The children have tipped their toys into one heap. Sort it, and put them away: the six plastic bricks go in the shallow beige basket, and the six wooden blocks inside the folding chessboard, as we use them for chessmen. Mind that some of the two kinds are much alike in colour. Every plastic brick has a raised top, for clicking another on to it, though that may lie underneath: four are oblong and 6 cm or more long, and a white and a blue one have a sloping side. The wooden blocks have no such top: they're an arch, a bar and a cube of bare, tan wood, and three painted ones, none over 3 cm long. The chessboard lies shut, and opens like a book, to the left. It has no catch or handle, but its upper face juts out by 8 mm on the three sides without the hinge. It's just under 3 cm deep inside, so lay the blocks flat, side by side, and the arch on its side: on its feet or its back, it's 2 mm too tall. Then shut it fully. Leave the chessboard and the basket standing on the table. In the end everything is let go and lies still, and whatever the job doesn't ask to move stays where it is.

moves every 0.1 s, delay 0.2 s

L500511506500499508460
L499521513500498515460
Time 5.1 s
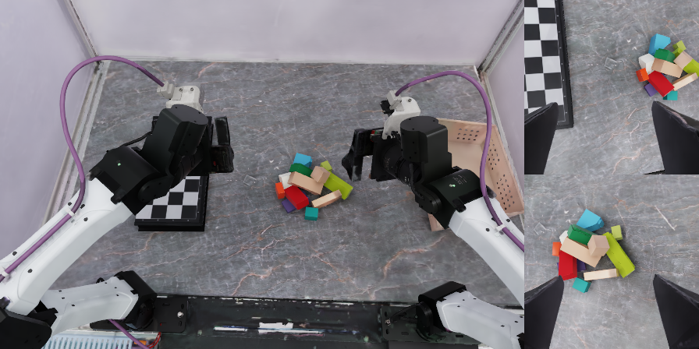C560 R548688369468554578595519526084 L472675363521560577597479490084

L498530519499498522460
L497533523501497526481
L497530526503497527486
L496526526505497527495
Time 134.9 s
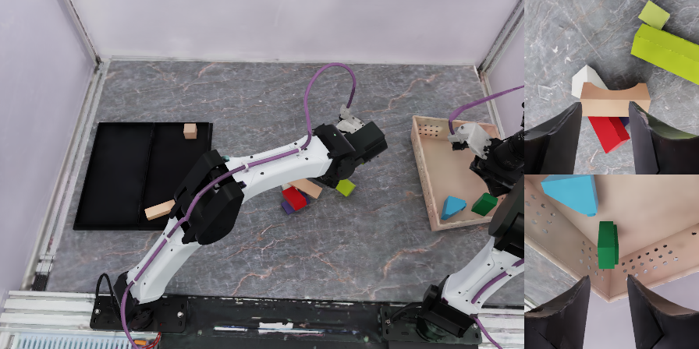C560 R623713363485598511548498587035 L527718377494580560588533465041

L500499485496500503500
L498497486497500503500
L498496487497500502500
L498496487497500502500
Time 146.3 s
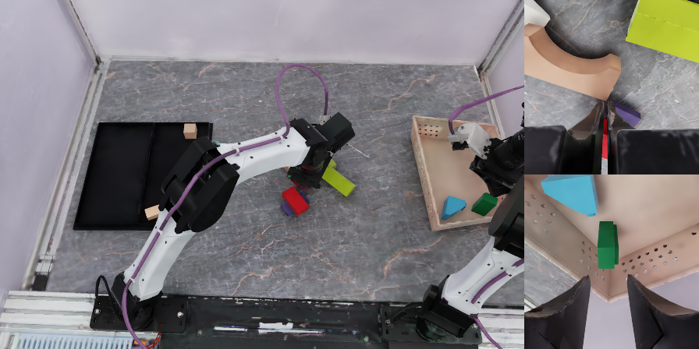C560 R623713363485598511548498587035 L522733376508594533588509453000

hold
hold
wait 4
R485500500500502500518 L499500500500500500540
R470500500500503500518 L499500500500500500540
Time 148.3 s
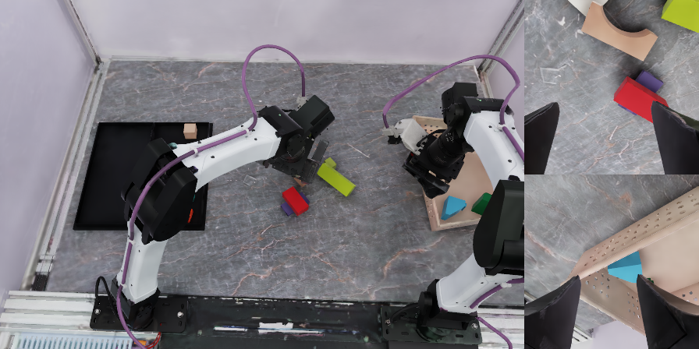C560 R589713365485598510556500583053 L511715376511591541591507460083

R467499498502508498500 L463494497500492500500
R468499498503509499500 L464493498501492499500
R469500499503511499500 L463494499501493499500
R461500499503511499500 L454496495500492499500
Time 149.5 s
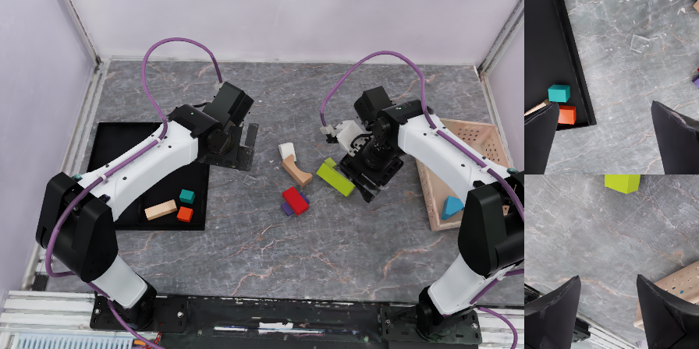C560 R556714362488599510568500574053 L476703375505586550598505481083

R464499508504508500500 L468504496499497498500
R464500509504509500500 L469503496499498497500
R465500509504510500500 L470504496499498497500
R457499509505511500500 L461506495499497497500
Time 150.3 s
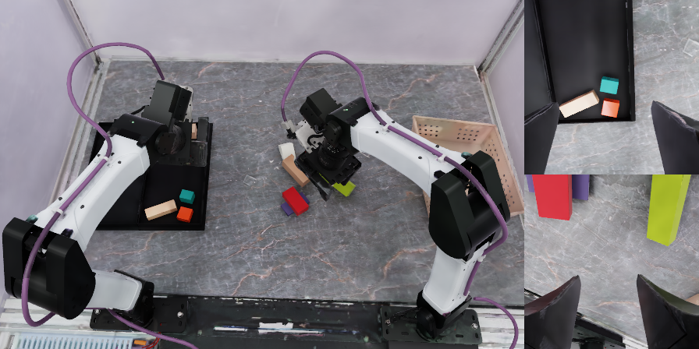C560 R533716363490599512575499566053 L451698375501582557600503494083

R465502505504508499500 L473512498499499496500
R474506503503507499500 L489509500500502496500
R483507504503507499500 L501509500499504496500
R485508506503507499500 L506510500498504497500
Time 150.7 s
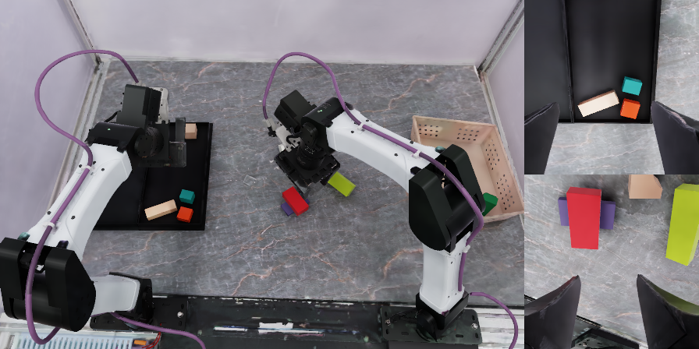C560 R523717365491599514579499562053 L441699374498582557600502499083

R485508506503505499500 L506511500498503497500
R484506507504504500500 L505511500497502497500
R485504507505503500500 L505511500497502497500
R486503508505503501500 L504509499497502497500
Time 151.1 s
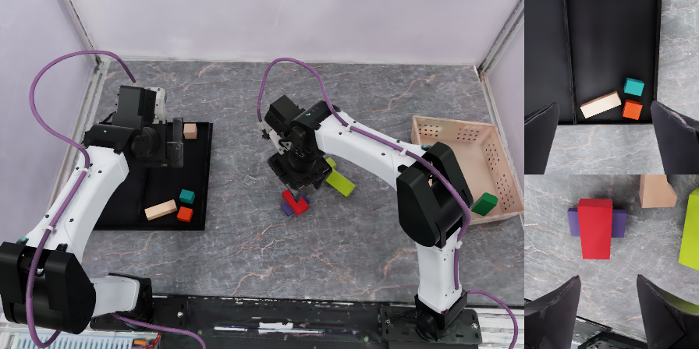C560 R519721364493599512581498558053 L441699375500581558600502498083

R486503509505503501500 L503508500498501498500
R486503509505503501500 L501507500
R488502509505503501500 L500504500
R490501508505502500500
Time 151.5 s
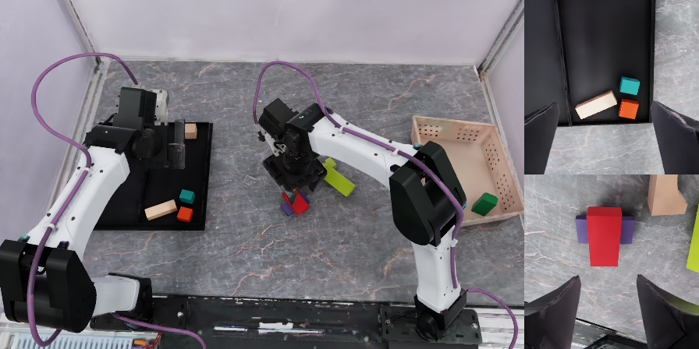C560 R517722364493599512582498557053 L442700374503582557600499496083

R492499508505502500500
R493498508505502500500
R494498507505502500500
R495498507505501500500
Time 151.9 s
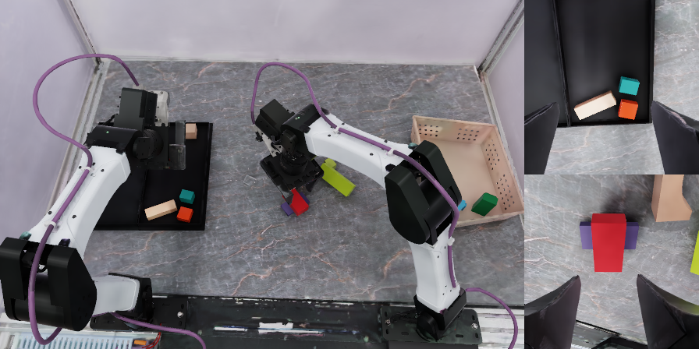C560 R516723364494599513583498556053 L442701374503582556600499496083

R495499507504501501500
R496499506503500501500
R498500504
hold
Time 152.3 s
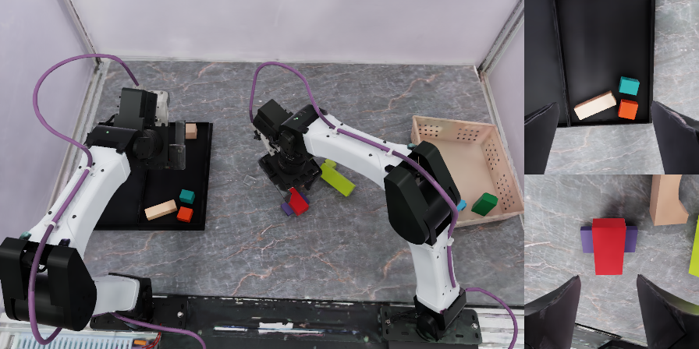C560 R515722366494599516583496556053 L442701374503582556600499496083

hold
hold
hold
hold
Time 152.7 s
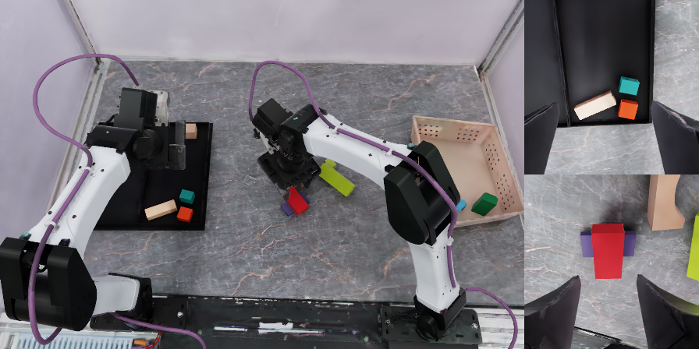C560 R514722367493598517583496555053 L442701374503582556600499496083

R501509499
R501517499
R501522499
R503525497
R505524496
R504520496
R504518496
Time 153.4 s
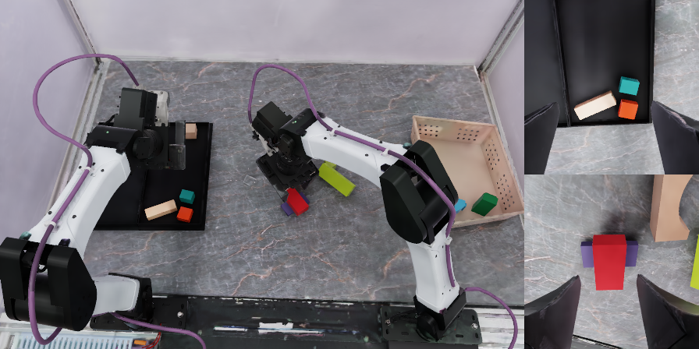C560 R513727368492598518583496555053 L442701374503582556600499496083

R505517496
R505518496
R506518495
R506516495
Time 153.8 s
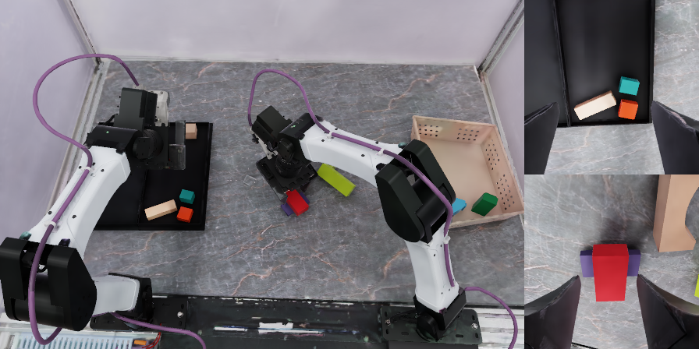C560 R513729368492598519583496555053 L442701374503582556600499496083

R507513494
R507510494
R507509495
R507508494
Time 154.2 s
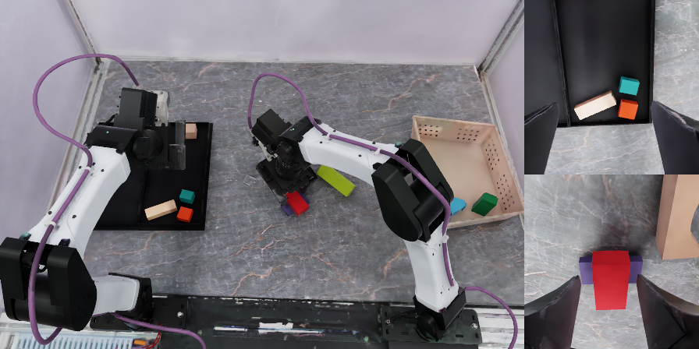C560 R513731368492598519583496555053 L442701374503582556600499496083

R507508494498500498500
R507507494
R505504497
hold
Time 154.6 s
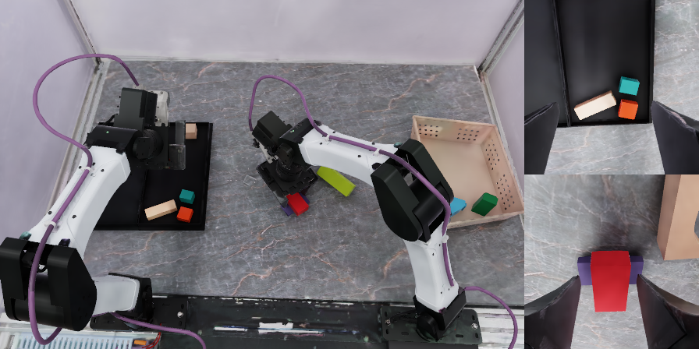C560 R514733367493598518583496555053 L442701374503582556600499496083

hold
hold
R499499500500499500460
R499499500500499500460
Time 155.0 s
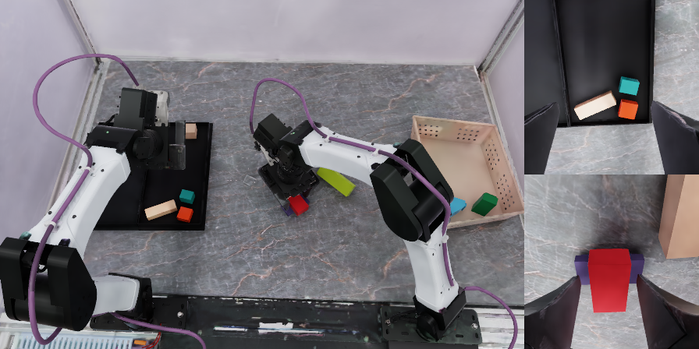C560 R514734366494598517583496555053 L442701374503582556600499496083

R500499500500500500460
R500499500500500500469
R500499500500500500469
R499499500500500500469
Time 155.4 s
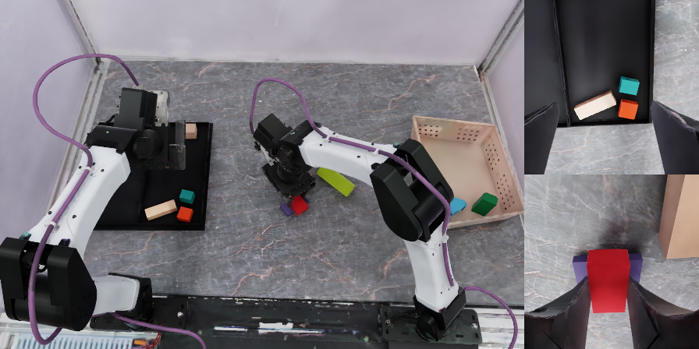C560 R514734366493598517583496555031 L442701374503582556600499496083

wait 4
R502487501
R505476501
R517469503500498500490
R526463505501497501490
R530462507502497502490
R536462507502497503490 L514502503499504501500
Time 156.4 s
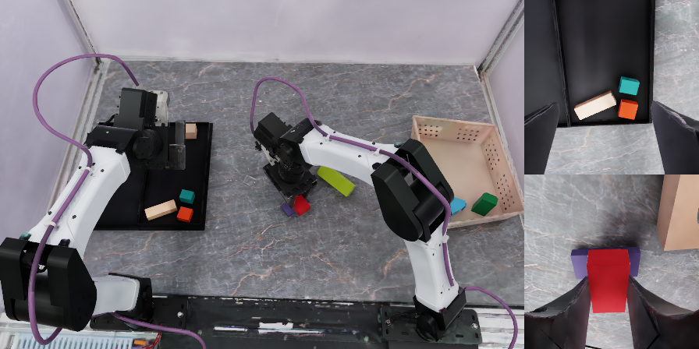C560 R517732366496599515583495556031 L442701374503582557600499496083

R540469502501496502490 L527503505497508501500
R544476498499494500490 L539504507496512502500
R547479498498494500490 L546505510496513502500
R546479500499494500490 L547504512496513502500
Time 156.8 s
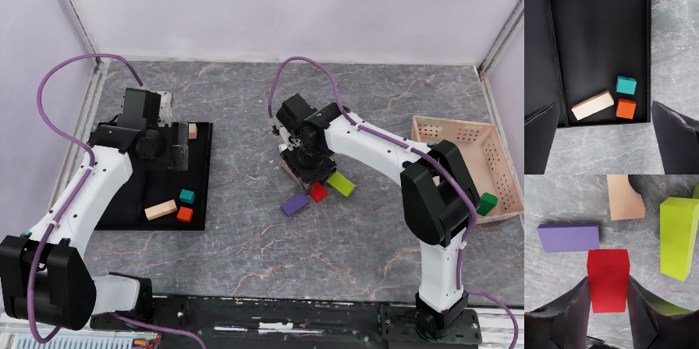C560 R527723370493598518583495556031 L445702374505583555600499492083

R546480500499494501490 L545503512497512502500
R546481499500493501490 L545503512497512502500
R546482499499493501490 L545504511497512503500
R545484498499493501490 L545504510496512503500
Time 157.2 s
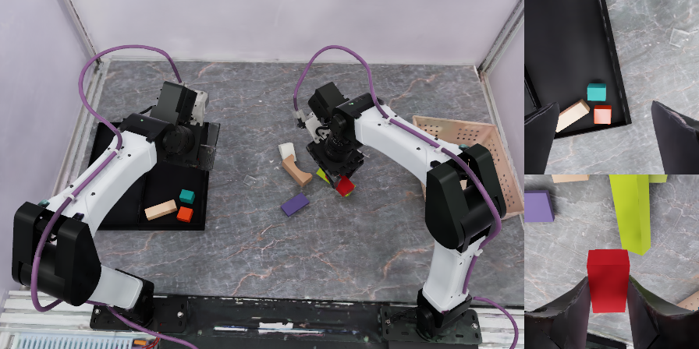C560 R541718371494598517582495557031 L459704377512586550597500476083

R544485499499493501490 L546505510496513503500
R545487498499492501490 L546506509496513503500
R544488498499492501490 L545507507496514503500
R544489498499492502490 L546508506495515503500
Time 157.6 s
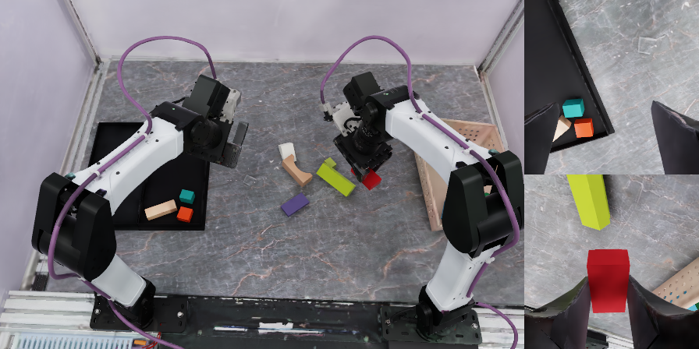C560 R556714373494598517581495559031 L473706380517587546593501464083

R544490498500492502490 L547509506495516503500
R543491497500492502490 L547509506495516503500
R543493498500492502490 L548510504495517503500
R542494498500492502490 L548511502494518503500
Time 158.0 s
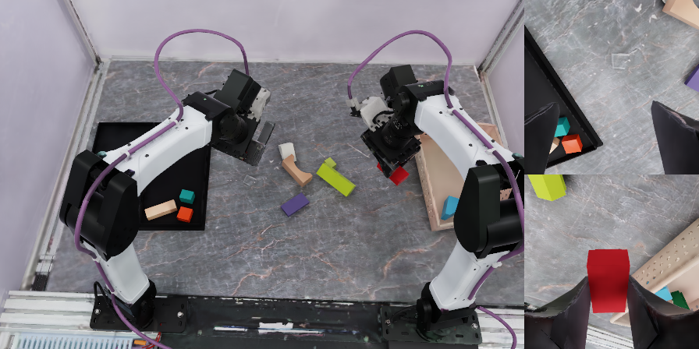C560 R570712375493598516579495561031 L486708383520589541588502453083

R541496499500492502490 L547512502494518503500
R541499501500492502490 L547514501493518503500
R540501502500491502490 L547516500493518503500
R539504504500491502490 L546516498493518503500
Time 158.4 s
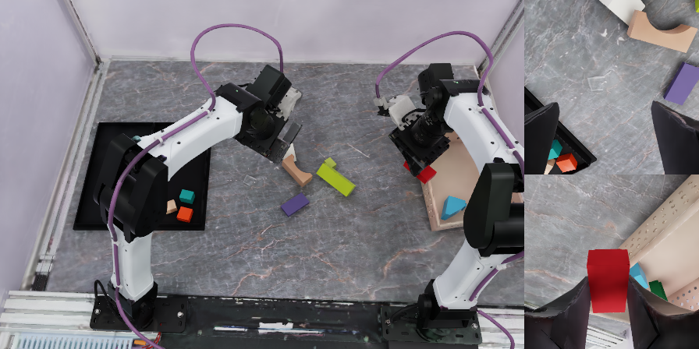C560 R585712375493599515578496563031 L500710386523591535581502441083

R537512506500491502490 L541522496493518503500
R535518508500492502490 L536528495493517503500
R533521510501492502490 L531533494493516503500
R527529511502492502490 L522525493494512503500
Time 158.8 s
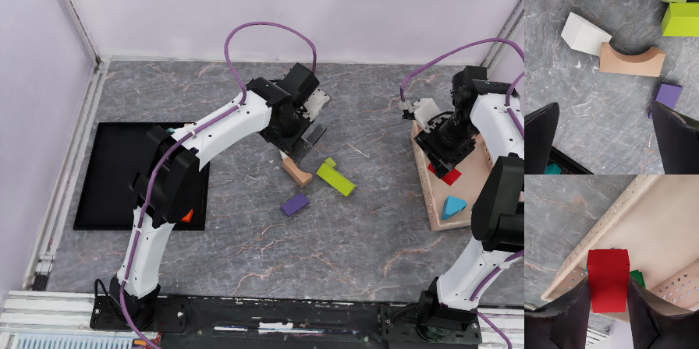C560 R599714375492599514576497565031 L512715389526592529572501431083

R519533511503493502490 L515515492496509502500
R512535509502493503490 L510505491497507501500
R506533506501494503490 L509500492498505500500
R503528505502496503490 L509500493498505499500
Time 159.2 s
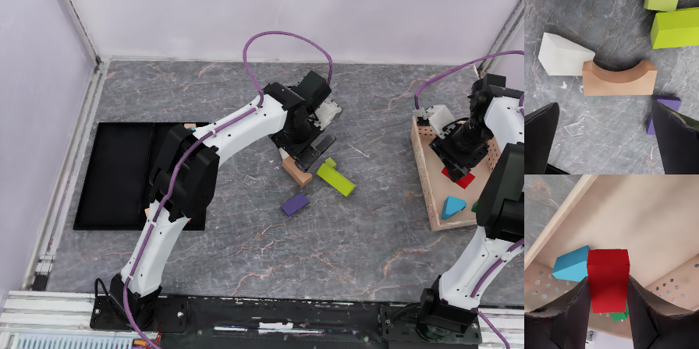C560 R609722376492599513573497568031 L517722389525594523566501425083

R500524504502497503490 L508501493498504500500
R498520502502498503490 L507502493498504500500
R497518503502498503490 L505504495498503500500
R497517501501498503490 L501505496
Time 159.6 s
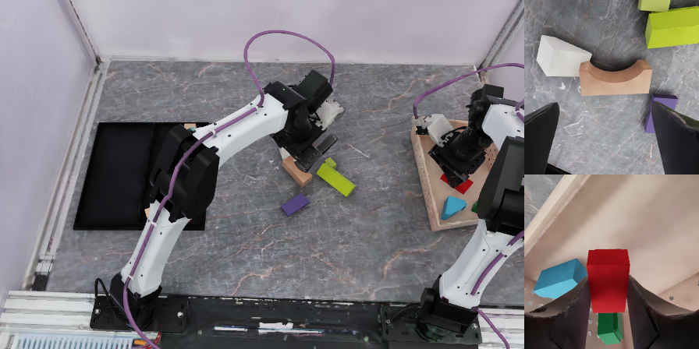C560 R610729377491599513571497571031 L518721388526594522564500423083

R497516500501499503490 L499504499
R496516500500499503490 L498502500
R496516499500499503490 L498501501
R496514499500499503490 L498501501
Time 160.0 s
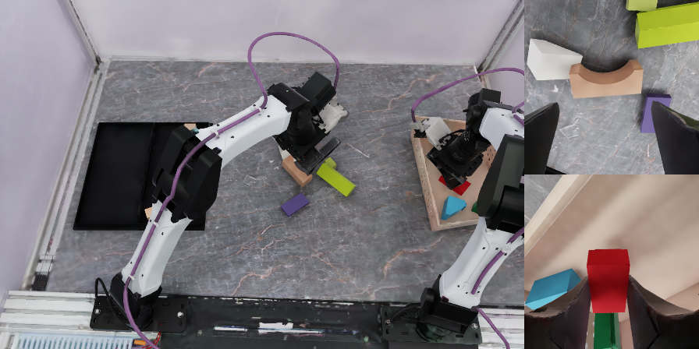C560 R611733378491599514570496571031 L519722387527594520562499422083

R496511498500499503490 L498501501
R496508498500499503490
R496506498500499503490
R496506497499499503490
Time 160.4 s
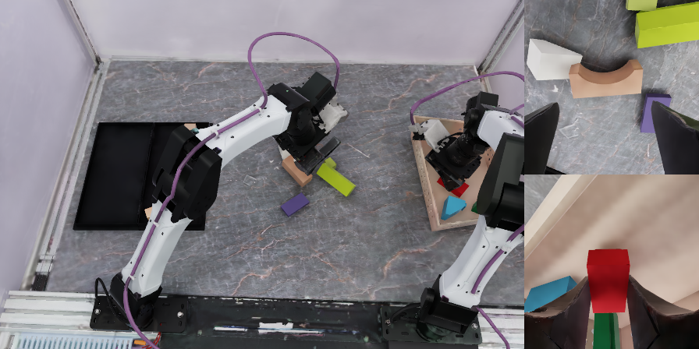C560 R611735378491599515570496571031 L519722387527594520562499422083

R496505497499499503490
R497504498
R498502498
hold
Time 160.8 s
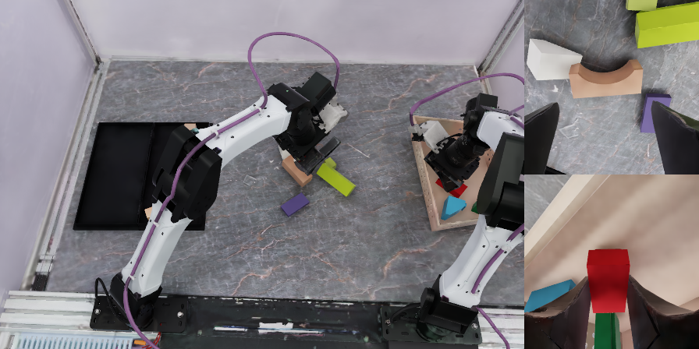C560 R610736378489598514570497572031 L519722387527594520562499422083

hold
hold
hold
R501499501500500500514 L500513499504499504500
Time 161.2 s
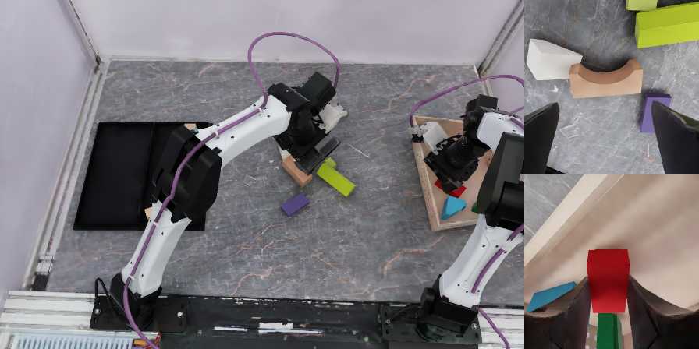C560 R609737377488598514569498572031 L519722387527594520562499422083

R501499500500500500513 L500525498508498507500
R501489500500500500512 L499523500508497507500
R500479500 L503510503508498504500
R500467501 L507496510508497499500
R500457503 L505493512507497498500
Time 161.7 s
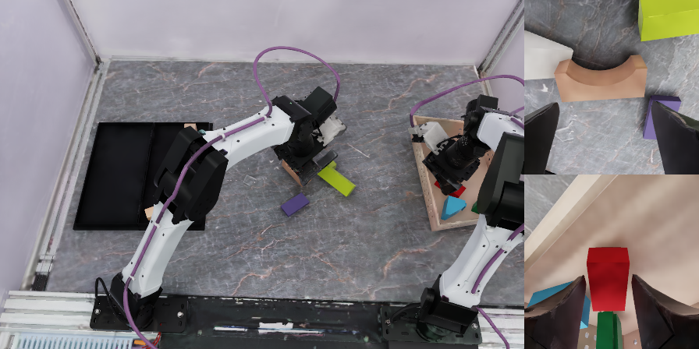C560 R610737377488598514569499572043 L518729384521596520561503421083

R501454505503500499500 L503494510505497499500
R500455503503500499500 L502494508504497499500
R500460501 L501494506503497499500
R499464500 L502495505503498499500
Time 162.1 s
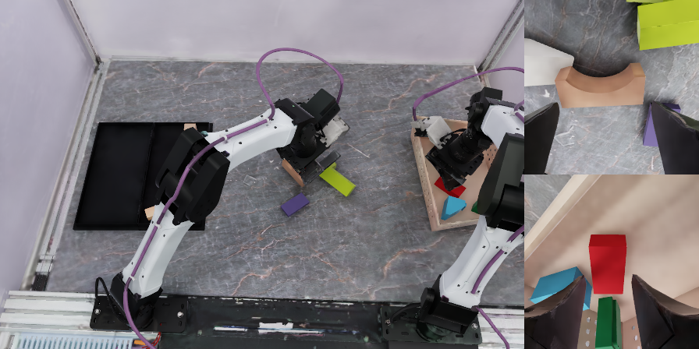C560 R610730377488598512569500572043 L519729385521595523562506421083

R499468501 L502495504
R500470501503500499500 L502495502
R500470502504500499500 L501496501
R500470503504500499500 L501496500
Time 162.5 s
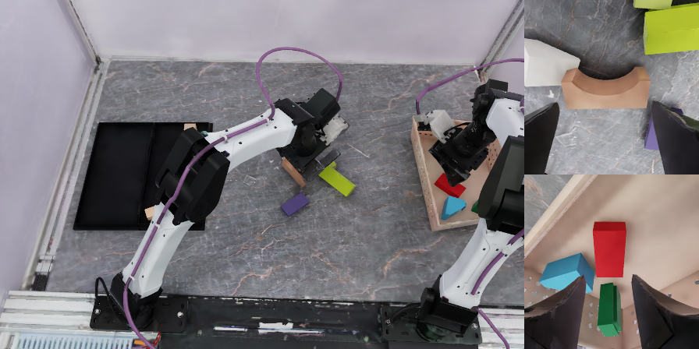C560 R610725377487599511569501572043 L519729386520594526563508423083

R500470503504500499500 L501496500
R500471504504500499500 L501496500
R500475503504500499500 L501496500
R500478503504500499500 L501497500
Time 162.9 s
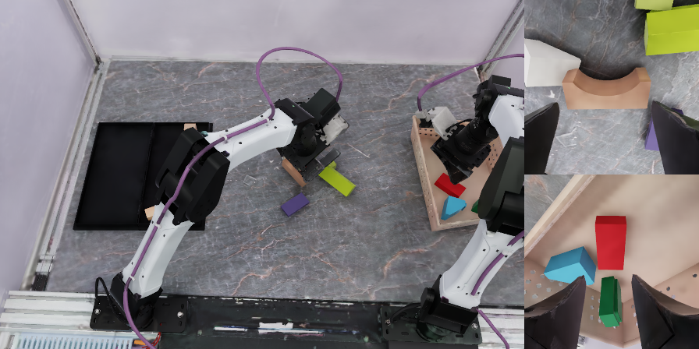C560 R610722377487599511569501572043 L519729386520594526563508423083

R500479503504500498500 L501497500
R500479504505500498500 L501497500
R500479505505500498500 L501497500
R501481505505501498500 L501497500
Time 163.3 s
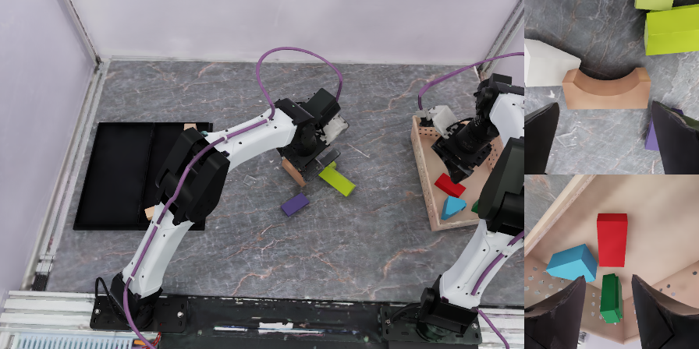C560 R610721377487599510569502572043 L519729386520594526563508423083

R501488503503501499500 L501497500
R500497500 L501497500
R500503498 L501497500
R499505499 L501497500
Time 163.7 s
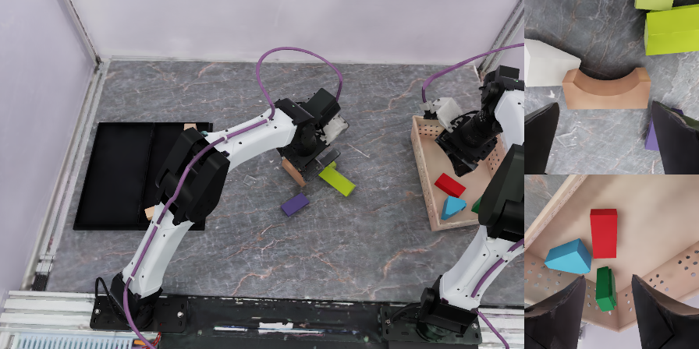C560 R610715378489598516569496572043 L519729386520594526563508423083

R500504499 L501498500
R500504500
R501504500
R500504500
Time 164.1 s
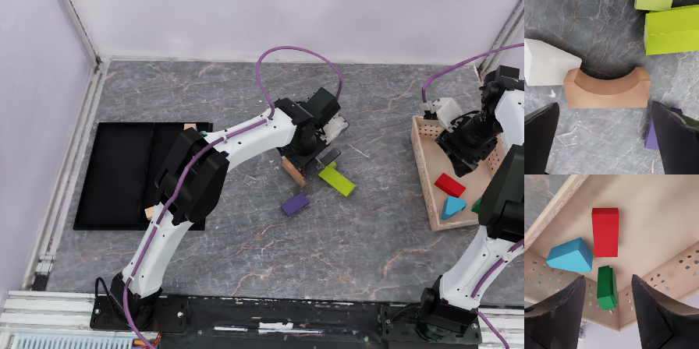C560 R610715378489598515569497572043 L519728386521594527563508423083

R500504500
R500504500
R501504500
R501504500
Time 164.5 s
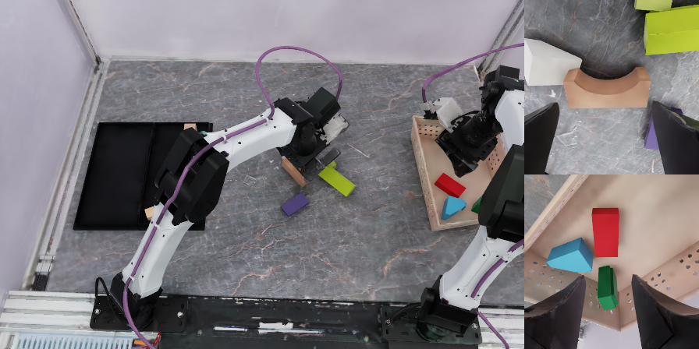C560 R610715378489598515570497571043 L519728386521594527563508423083

R500503500
hold
hold
hold
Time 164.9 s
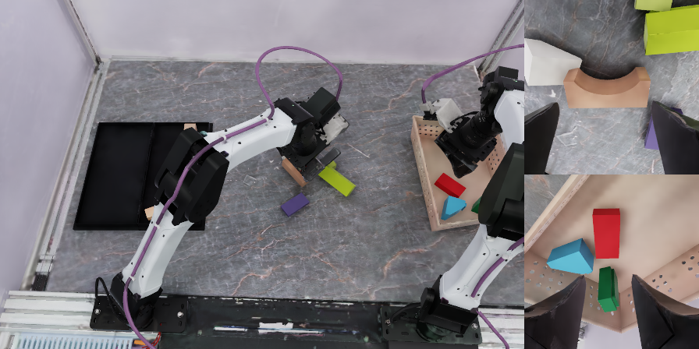C560 R610716378488598514570498571043 L519728386521594527563508423083

L501499499
L503498498
L503498498
L501498499
hold
L497502499
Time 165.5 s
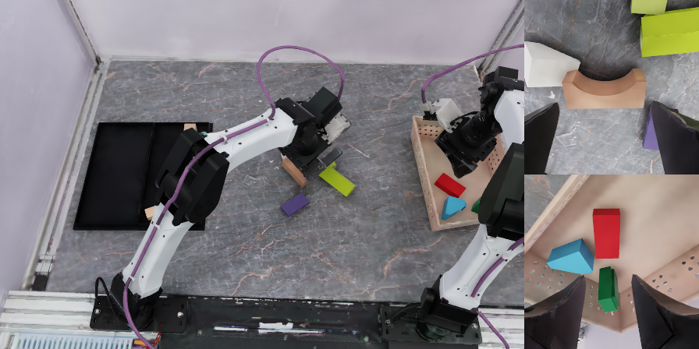C560 R610716378488598514570498571043 L520727386522594527563508423083

L497502499
L497502499
L497502499
L497502499
L498501499
L498501499
L498501499
L499501499
L499502500
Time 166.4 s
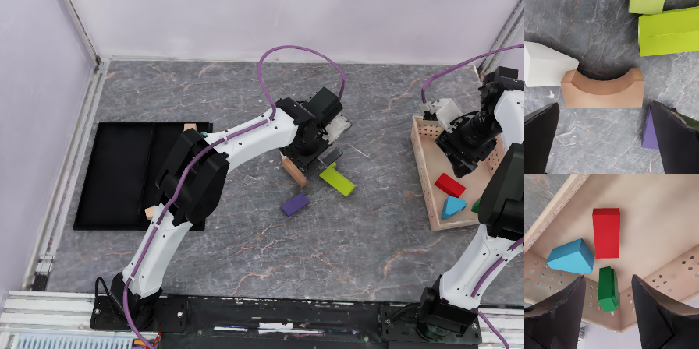C560 R610716378488598514570498571043 L520727386521594527563508423083

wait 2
L498503501
L496504501
L497504501
L497505500
L497504501
L497504501
L497504501
L497504501
L497505501
L498504501
L498502501
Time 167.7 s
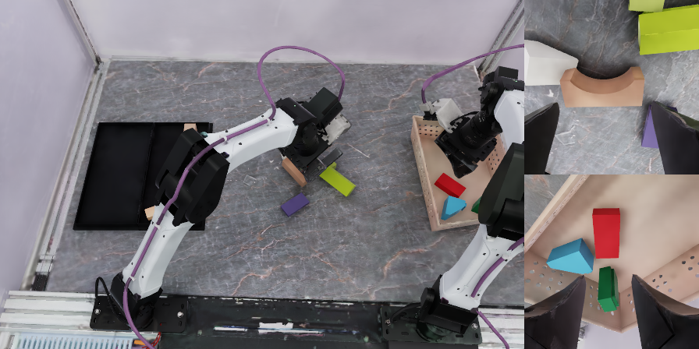C560 R610716378488598514570498571043 L520728385521594526563508423083

L500500502
L500499502
L500498502
L500498501
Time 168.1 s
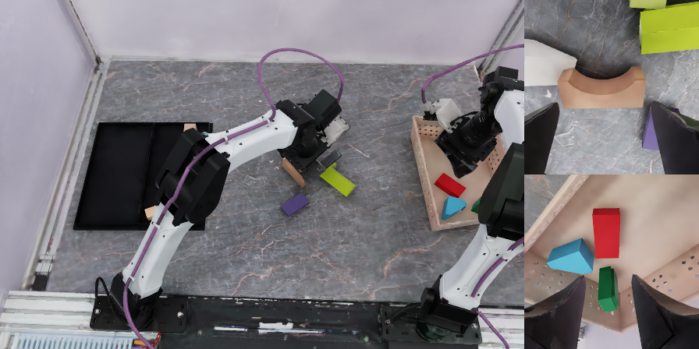C560 R610716378488598514570498571043 L519729385521594526563508423083

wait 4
L500501501
L499504502
L499506502
L499509502
L498511501
L499512501
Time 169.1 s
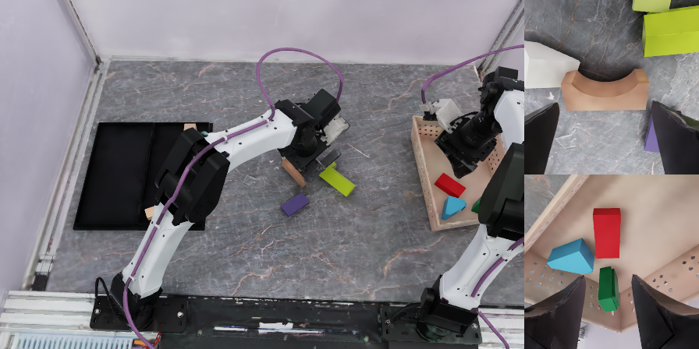C560 R610716378488598514570498571043 L519729386521594527563508423083

L499513501
L499514502
L499514501
L499514500
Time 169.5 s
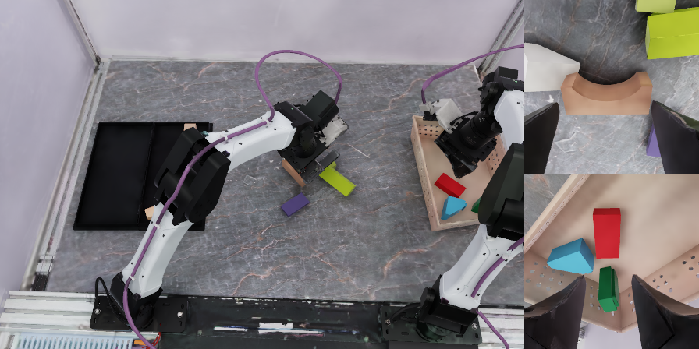C560 R610716378488598514570498571043 L519731387522594527563508423083

L499513499
L499512499
L499511499
L498511498
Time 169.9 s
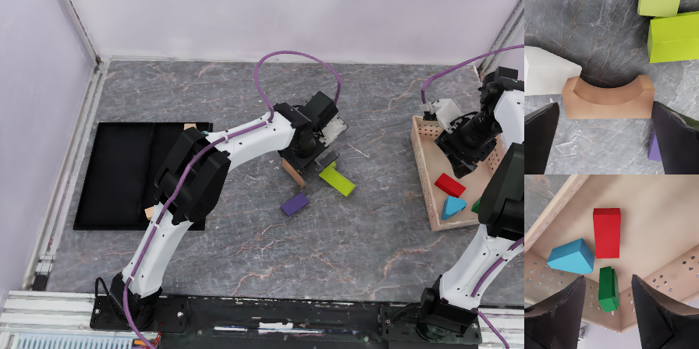C560 R610716378488598514570498571043 L519731387522593528563508423083

L498512498
L498511498
L498511498
L499510498
L499510498
L499507499
L499503499
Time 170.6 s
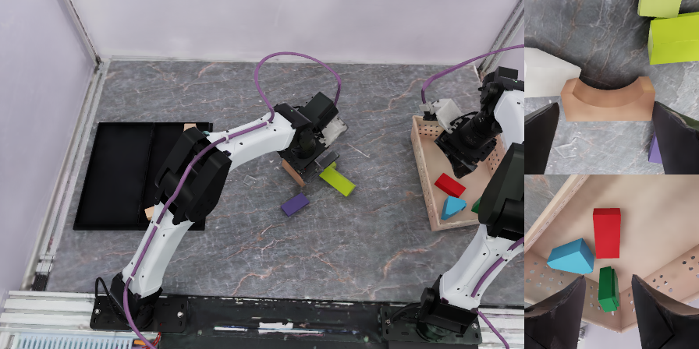C560 R610716378488598514570498571043 L519733387522594528563508423083

hold
L500498500
L500498500
L500498500
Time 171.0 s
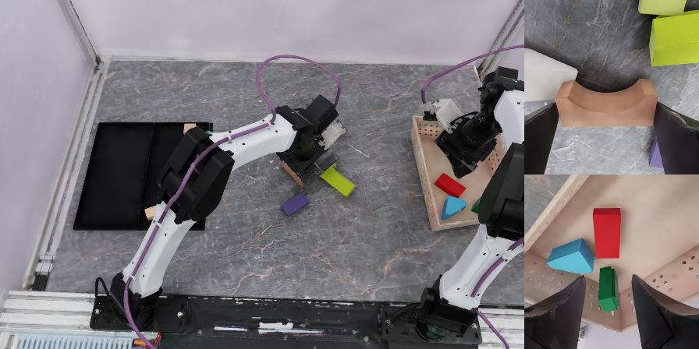C560 R610716378488598514570498571043 L519735387521594527563508423083

L500498500
L500498500
L501498501
L501498501
L501497501
L501498501
L501498501
L501498501
L501498501
L501498501500499499460
L501498501500499499460
L501498501500499499460
L501498501500499499460
L501498501500499499460
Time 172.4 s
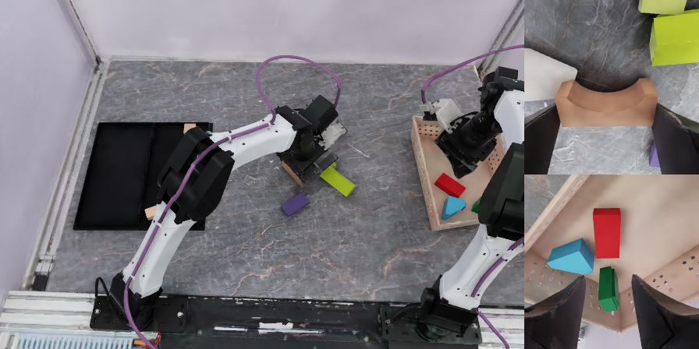C560 R610716378488598514570498571043 L519735387520594527563508423078

L500498501
L500498501
L501498501
L501498500
L501498500
L501498500
L501498500
L502498499
L502498499
L501498499
L501498500
L501498500
L501498500
L501498500
L501498500
L501498500
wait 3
R485500503501502501510 L500491500
R471499507503504502510 L500483499
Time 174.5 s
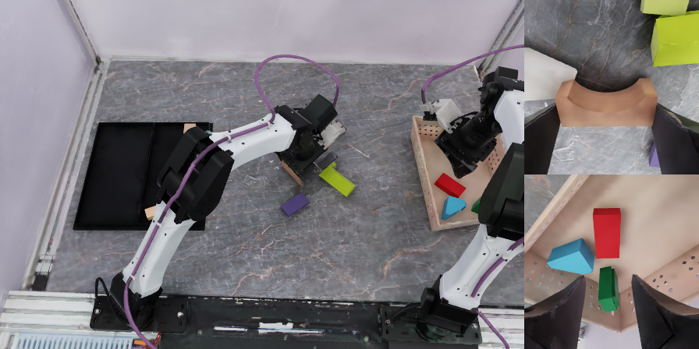C560 R610716378488598514570498571043 L519735387521594526564507423078

R458499510504506503508 L499477499
R463496511505505502500 L498479497
R463492513507507502500 L485481499499499501490
R463491515508509503500 L473483501498498501490
